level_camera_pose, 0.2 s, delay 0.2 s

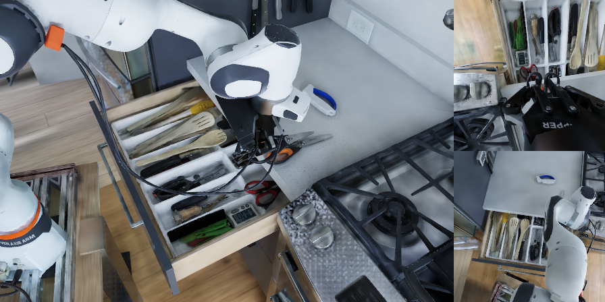R 75 717 637, -7 99 9, -37 -11 92, 27. Camera 798, 0 75 66, 100 0 0
R519679409493599509463489592027

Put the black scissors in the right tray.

R496676403488599498454496589000
